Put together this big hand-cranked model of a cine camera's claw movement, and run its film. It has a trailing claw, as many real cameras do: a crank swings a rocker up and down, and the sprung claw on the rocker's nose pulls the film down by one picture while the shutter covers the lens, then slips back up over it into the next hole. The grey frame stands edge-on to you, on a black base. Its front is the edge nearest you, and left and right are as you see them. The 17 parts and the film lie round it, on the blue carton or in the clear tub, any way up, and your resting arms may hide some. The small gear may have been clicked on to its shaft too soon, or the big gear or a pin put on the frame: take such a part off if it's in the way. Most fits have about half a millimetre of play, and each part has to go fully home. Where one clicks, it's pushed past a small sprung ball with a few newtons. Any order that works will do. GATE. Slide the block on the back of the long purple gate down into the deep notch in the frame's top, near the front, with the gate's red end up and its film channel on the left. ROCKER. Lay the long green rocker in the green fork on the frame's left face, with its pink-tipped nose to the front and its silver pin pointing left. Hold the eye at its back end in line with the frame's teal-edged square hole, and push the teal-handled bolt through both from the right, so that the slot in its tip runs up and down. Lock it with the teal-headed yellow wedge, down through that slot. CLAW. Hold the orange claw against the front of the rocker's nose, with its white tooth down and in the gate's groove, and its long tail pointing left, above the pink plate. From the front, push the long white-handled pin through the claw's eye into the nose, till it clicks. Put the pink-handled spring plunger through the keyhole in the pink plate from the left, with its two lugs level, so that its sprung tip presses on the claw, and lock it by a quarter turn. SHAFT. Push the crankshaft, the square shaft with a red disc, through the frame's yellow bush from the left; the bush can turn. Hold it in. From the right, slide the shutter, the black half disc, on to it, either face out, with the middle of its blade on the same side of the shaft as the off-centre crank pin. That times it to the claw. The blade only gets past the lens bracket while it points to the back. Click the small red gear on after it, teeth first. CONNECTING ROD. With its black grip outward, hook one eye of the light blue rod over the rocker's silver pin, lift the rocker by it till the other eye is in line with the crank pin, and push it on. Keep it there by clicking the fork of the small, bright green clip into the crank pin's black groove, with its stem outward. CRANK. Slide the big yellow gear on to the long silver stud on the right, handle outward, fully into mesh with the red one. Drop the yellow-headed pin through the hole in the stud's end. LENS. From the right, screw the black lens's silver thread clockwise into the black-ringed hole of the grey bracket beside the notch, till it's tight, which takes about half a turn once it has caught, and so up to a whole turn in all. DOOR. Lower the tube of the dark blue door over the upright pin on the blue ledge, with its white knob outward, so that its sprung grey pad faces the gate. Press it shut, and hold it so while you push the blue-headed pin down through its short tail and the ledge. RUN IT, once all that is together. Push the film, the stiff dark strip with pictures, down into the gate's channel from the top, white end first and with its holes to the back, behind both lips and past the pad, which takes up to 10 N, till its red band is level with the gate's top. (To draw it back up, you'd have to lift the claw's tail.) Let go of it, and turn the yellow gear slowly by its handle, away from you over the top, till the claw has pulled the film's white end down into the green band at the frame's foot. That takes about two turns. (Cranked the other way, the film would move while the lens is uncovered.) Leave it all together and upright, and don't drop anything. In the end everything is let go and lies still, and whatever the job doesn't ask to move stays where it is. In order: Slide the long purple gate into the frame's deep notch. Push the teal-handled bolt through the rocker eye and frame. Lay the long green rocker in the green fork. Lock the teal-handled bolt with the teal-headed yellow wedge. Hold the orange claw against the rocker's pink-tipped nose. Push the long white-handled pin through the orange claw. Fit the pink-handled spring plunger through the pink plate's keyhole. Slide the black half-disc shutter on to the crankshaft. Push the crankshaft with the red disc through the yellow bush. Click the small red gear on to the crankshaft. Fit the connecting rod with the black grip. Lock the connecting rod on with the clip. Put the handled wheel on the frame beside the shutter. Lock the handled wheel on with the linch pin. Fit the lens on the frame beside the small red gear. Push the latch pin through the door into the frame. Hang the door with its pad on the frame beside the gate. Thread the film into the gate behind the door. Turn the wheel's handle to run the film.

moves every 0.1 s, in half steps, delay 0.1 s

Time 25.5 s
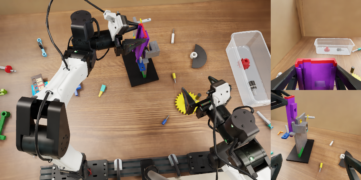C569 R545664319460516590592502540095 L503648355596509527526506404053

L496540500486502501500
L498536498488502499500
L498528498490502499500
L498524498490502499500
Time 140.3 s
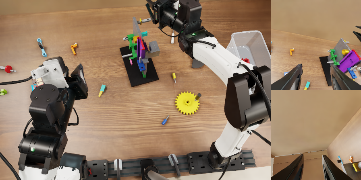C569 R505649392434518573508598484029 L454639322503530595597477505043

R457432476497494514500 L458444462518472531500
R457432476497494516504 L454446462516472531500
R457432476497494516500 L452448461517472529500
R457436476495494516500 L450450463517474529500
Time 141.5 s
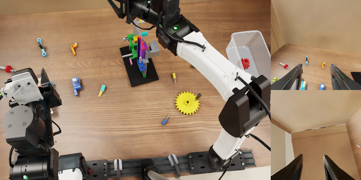C569 R476622374416507554496598483032 L436629313477516596597498524043

R506570500502520470500 L522510503502514502500
R508582494506522464500 L512512501502508502500
R515588491506524458505 L506510498502506502500
R518576495506524462500 L506508498
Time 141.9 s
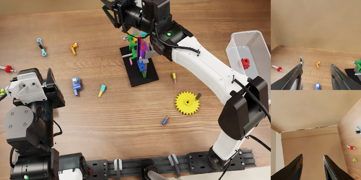C569 R472632370419518556511598484035 L438630314482516597598499518043

R516578493508524460500
R518586491510526456500
R520578495508524462500
R520582493508524458500
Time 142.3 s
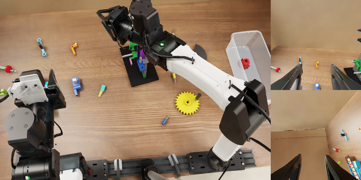C569 R469642365425529560526596487037 L439631313484516597599499517043

R524588493508526454500
R524580495506524460500
R524584491508524458500
R524592491508526452500
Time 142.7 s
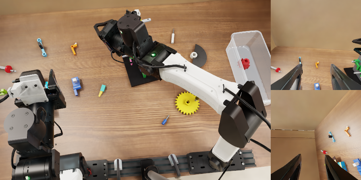C569 R467650360433537564539591489037 L439631313484515597599499517043

R526588495506524456500
R524594495508524454500
R526612495507526450500
R526612497503524452500
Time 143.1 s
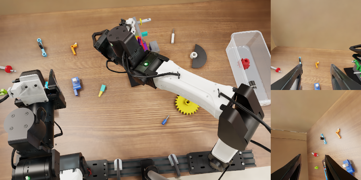C569 R465656355442543569552585492037 L439631313484515597599499517043

R524622493503524448500
R526624493505526446500
R528608495506524452500
R528610493507524450505
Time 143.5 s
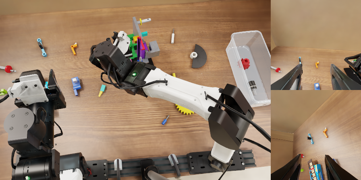C569 R462668350453552571566574490037 L439631313483515597599499517043

R530610492509524446505
R530598496508522452500
R524594493510522452500
R524586493513524451500
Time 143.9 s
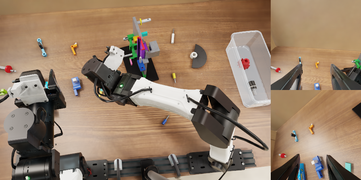C569 R462681345466559574579560488041 L439631313483515597599499517043

R524570499512522459500
R520570497514522459500
R520570495516524457500
R520558499516524463500
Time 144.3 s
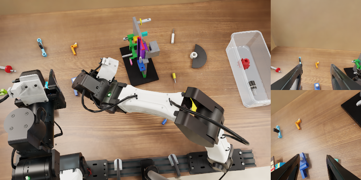C569 R460692341481562576589543487041 L439631313483515597599499517043

R518568493518522461500
R518568493520524459500
R518554499520522467500
R518556497520520467500
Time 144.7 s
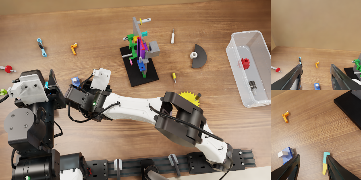C569 R459704336495563578595526484041 L439631313483515597599499517043

R520546501520520469500
R516544503520520471500
R516540503519516475500
R516534505519514479500
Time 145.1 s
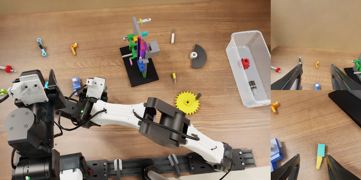C569 R458711333507561579597514481041 L439631313483515597599499517043

R518526509519514481500
R517522511519512483500
R517524511519510483500
R520524509517510483500
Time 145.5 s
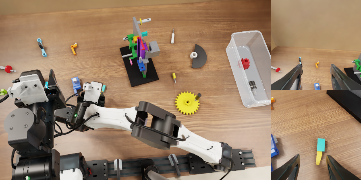C569 R457714331512559580597509478041 L439631313483515597599499517043

R520522509517508481500
R518522509517508483500
R517520511517508485500
R517516513517506487500
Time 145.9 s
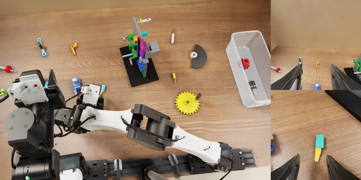C569 R457716330516558580597505477041 L439631313483515597599499517043

R519512515517506489500
R521508515517506489500
R521508515515504487500
R521510515515504487500
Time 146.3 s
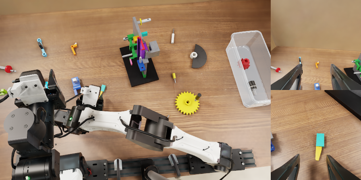C569 R457716330516558580597506476041 L439631313483515597599499517043

R521510515515504487500
R517508515513504489500
R511500513510502493500
R505492510508502498500
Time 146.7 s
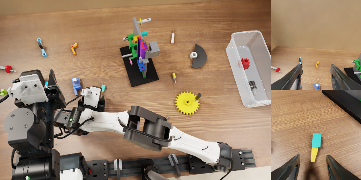C569 R459719331520553582597501476041 L439631313483515597599499517043

R504490508
R502494504
hold
hold
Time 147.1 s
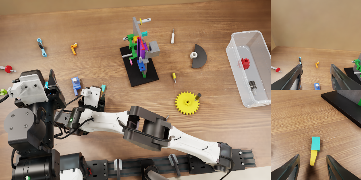C569 R459718332521551584597501475041 L439631313483515597599499517043

hold
R505506510502504500500
R511512519506508498500
R511514519506510498500
R513518523504508498500
R511518523
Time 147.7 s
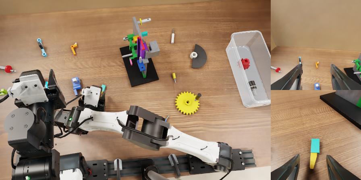C569 R460719333524549584596501472041 L439631313483515597599499517043

R509514522
R509516520
R513518519
R515522517498500492500
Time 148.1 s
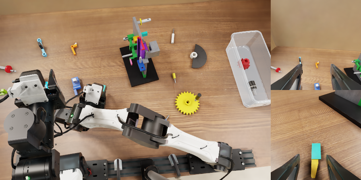C569 R460719337523548584595506471041 L439631313483515597599499517043

R515522511499498490500
R516520507497498490500
R516518501497498488500
R514514501497498490500
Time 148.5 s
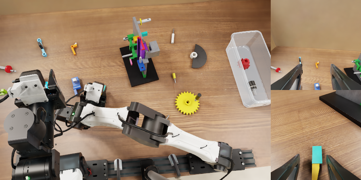C569 R460720338523548585595506471041 L439631313483515597599499517043

R512514501496500492500
R514514501497500490500
R510512501498500494500
R508512500
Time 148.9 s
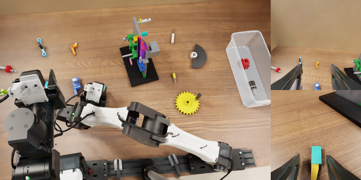C569 R460720338524548584596505471041 L439631313483515597599499517043

R508512500
R504508500
R502506500
hold
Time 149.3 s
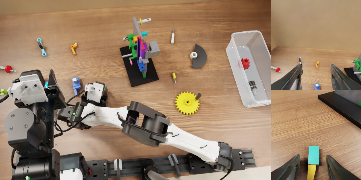C569 R462721338525548584596502471041 L439631313483515597599499517043

hold
hold
hold
R500498500500500500460
R500498500500500500460
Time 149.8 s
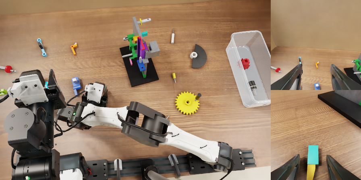C569 R462722338525548584596502471017 L439631313483515597599499517043

R500498500500500500483
R500500500500500500486
R500498500500500500486
R500500500500500500486
R498500500
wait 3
R500480502
R502462502
R506434504494496496490
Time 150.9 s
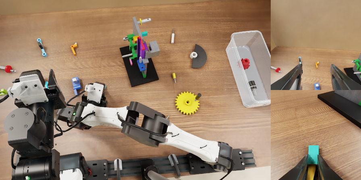C569 R462722338525548584596500471015 L439631313483515597599499517043

R508408508488492495490
R511396513478484495490
R513392513470478494490
R518406509466470490490
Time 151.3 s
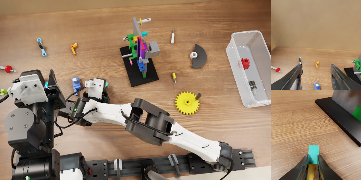C569 R466713340526553581596490476015 L439631313483515597599499517043

R518426503465464486490
R520438495465460484490
R520440493465456484490
R518436491469454488490
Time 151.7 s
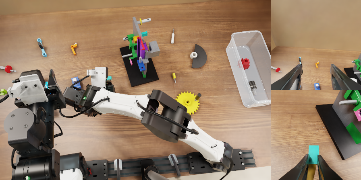C569 R471706341520563575597478493015 L438631313483515597599499517043

R519434489470452490490
R519434485474448491490
R517438483476446493490
R517440481478444493490
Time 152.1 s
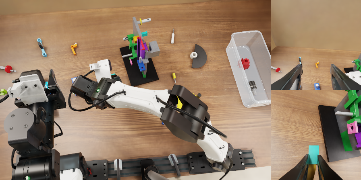C569 R477699340509572569594472517015 L438631313483515597599499517043

R517442479482444493490
R517444475486442495490 L513510511491506487500
R517444473488440497490 L525522521483512475500
R518446471492440498490 L534528530476514465500
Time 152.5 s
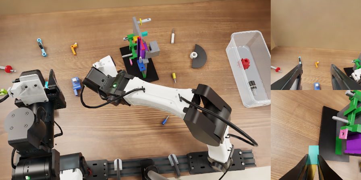C569 R482694338497577564585469541015 L439634314484521597599497517043

R516446471494440500490 L542518530476516459500
R514450469498440500490 L547508524478516455500
R514452467500438500490 L547506520478514455500
R514452465504438500490 L549508521478512453500
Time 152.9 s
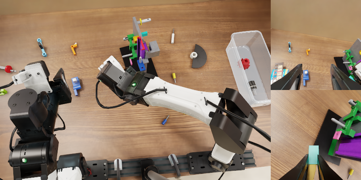C569 R487689336484578560571467562015 L443640319495539592597480513043

R514452463506438500490 L549508519476512453500
R512454461510440501490 L549508517474510455500
R512456461512440503490 L551506515474508455500
R512460461514440503490 L551504513474506455500
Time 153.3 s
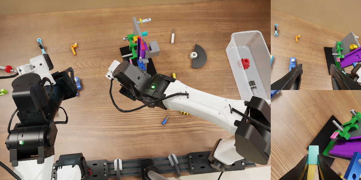C569 R492684332471576558552462577015 L449645322508553584591462515043

R512462459516440503490 L552506511472504454500
R510462456518440503490 L552504509472502456500
R508464454520442503490 L552504509470502456500
R508466454522442503490 L550502507470500458500
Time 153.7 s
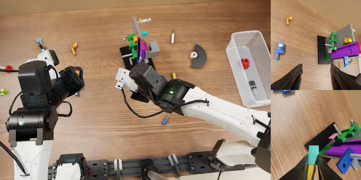C569 R497681328459572556532454583015 L454650324520565573582448524043

R508468454524444503490 L550500505468498458500
R508468454526444503490 L550500503468498460495
R506470452528444503490 L550502503466496460495
R507472450530446504490 L550498501466494462500
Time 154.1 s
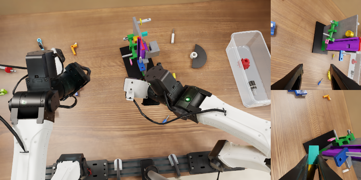C569 R501679324448566554512444582015 L459655326531574559571440538039

R505474450532446504490 L550498501466494464500
R507476450532448504490 L550498501464492466500
R507476450534448504490 L548498501464490466500
R505478450536450502490 L548496499462490466500
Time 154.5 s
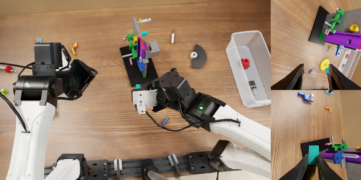C569 R504678320438559551495431573015 L465659326540580544560440554039

R505478450538450504490 L548496497460488468500
R505482450538452504490 L548494499460488470500
R505484448538452502490 L548494499460488470500
R498484458528462503490 L546494496459486472500
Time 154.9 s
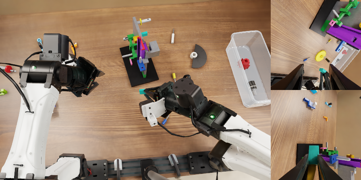C569 R507678316429551549481420557015 L470662325549583528548448570039

R492484468518472505490 L546494496457486474500
R489484475508480506490 L546494496457484476500
R491486480504486506490 L546494498457484476500
R491486482502488508490 L546492496455484478495
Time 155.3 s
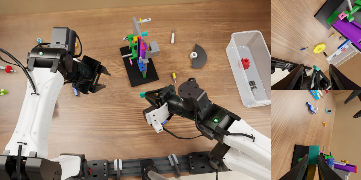C569 R507677314426549547476417550015 L475665325555582514537461584039

R493484482502488508490 L546492496455484480495
R495488484502490506490 L544492496455482482500
R497492490500494504490 L544492496453482482500
R498498494 L544490496451482483500
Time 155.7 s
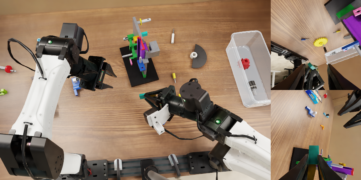C569 R506675312423546544476415548015 L480667324560580499527481594034

R498502498 L544490498451482485500
L544490498453480486500
L542490498453480488500
L542490496450480489500
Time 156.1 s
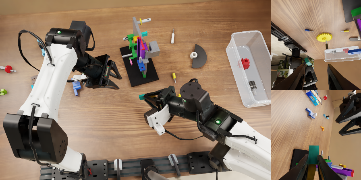C569 R506676312422546543476416548015 L484668323565575485518504598034

L544490498448480491500
L544492498448480491500
L544492498448480493500
L541494490458484494500
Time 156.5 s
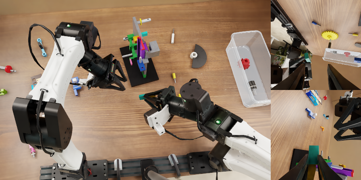C569 R506676312422546543476415548015 L489670321568568473510529595034

L537494486470490496500
L531494482476494497500
L525498479480494497500
L523502479480496499500
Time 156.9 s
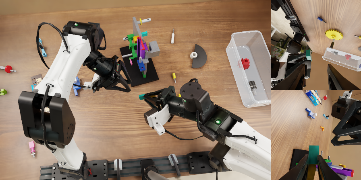C569 R506675312422546543476415548015 L492670320569565469507537593034

L521504477480496499500
L521502479482496499500
L521502479482496497500
L517498483486496497500
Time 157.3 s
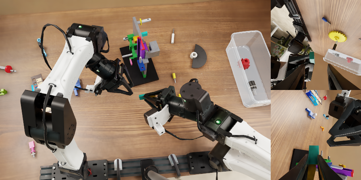C569 R506675312422546543476415548015 L494671317569564465506544590034

L515496489490498497500
L513494491492498498500
L512494493494498496500
L512494495494498496500
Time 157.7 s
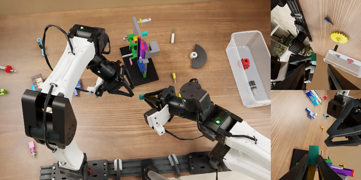C569 R506676312422546543476416548015 L494672316569563464505545589034

L512494493494498496500
L510496495
L506496496
L502498498
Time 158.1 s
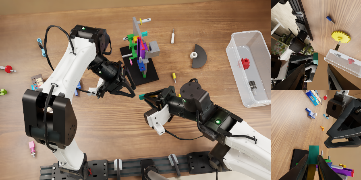C569 R506676312422546543476416548015 L495671316570561463505547588034

hold
hold
hold
L506506496
L512514493500502498500
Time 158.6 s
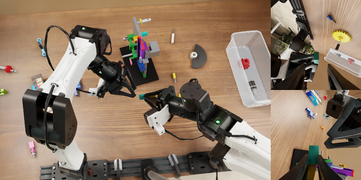C569 R506676312422546543476416548015 L496672316571561463505547588034

L511510491
L513508491
L512508493
L513508491
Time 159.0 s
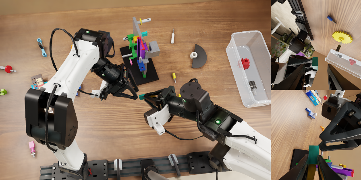C569 R506676312422546543476416548015 L498674314571560462506547588034

L508502492
L508502494
L508504494
L510506493
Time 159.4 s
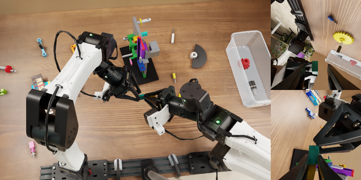C569 R506676312422546543476416548015 L500676314571560462506548588034

L510504493
L506500494
L502498496
hold
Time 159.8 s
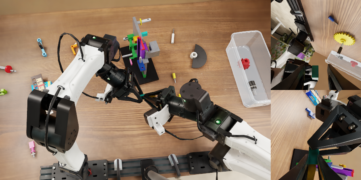C569 R506676312422546543477416548015 L501677313570560462506548587034

hold
hold
hold
hold
